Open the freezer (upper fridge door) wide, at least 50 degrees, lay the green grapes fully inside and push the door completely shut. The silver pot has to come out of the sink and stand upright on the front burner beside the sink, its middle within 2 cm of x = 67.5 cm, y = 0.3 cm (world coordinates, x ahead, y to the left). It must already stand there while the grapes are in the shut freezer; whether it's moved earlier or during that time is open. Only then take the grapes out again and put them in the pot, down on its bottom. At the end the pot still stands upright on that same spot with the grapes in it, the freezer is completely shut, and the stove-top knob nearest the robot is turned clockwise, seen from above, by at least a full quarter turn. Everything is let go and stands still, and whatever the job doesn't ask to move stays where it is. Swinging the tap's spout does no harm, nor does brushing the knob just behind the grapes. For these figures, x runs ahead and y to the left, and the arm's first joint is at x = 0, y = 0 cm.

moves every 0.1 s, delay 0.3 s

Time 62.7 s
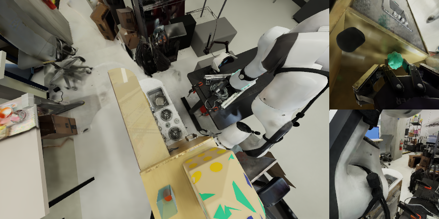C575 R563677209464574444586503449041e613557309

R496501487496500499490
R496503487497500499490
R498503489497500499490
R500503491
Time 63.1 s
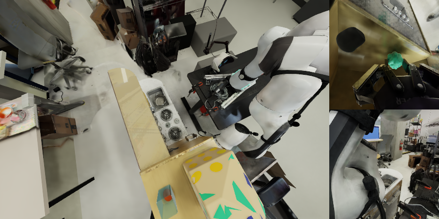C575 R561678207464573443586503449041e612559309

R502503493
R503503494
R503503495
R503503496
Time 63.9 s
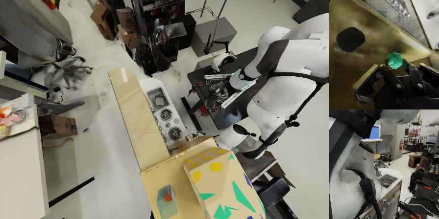C575 R560678204464572441586502449041e611561308

R502503500
R502503501
R502503501500500499525
R502503501500500499525
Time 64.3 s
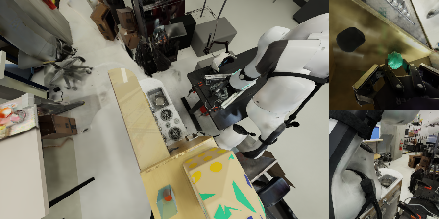C575 R560678204464572441586501449041e611562308

R502503501500500500525
R501500500500500500519
R499495498499500501510
R497491497
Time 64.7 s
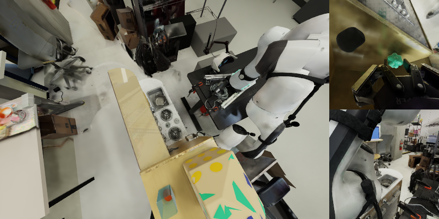C575 R561679204465572441586501449051e611562308

R497491498
R499493499
R500495501
R501497502
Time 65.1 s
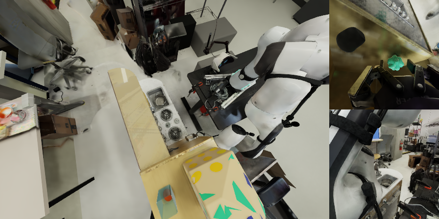C575 R561680204465572441586500449065e610563308

R501498502
R501499502
R501499502
R502499502
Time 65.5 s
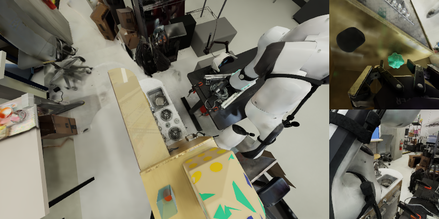C575 R560679203464572440586500449065e610563308

R509495514502500499500
R516491522
R520489528
R517490524
R515491523502500498500
R513493520
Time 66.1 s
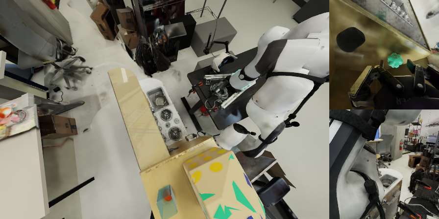C575 R562678206464572440586501449065e610561309

R512493519e509481506
R511494516e510483504
R510495515502501499500
R508495514
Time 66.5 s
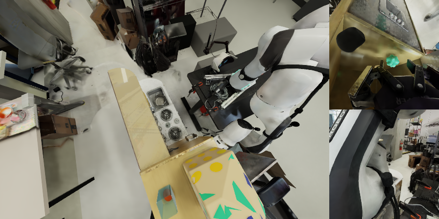C575 R566675211465573441586501450065e611556312

R507494511
R507494509
R506495509
R504496507
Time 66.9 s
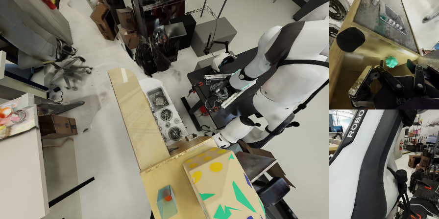C575 R569674215466574442586500450065e612552314

R502498505
R501498503
R500498502
hold
